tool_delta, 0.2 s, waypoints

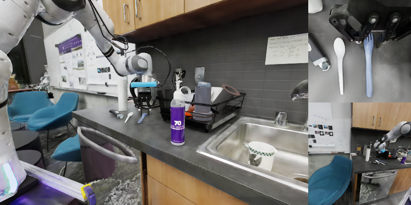R -59 227 835, -2 97 -24, 99 -1 -12, 40. Camera 240, -1 19 98, 100 3 0

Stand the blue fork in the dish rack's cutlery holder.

R499500501501499501460
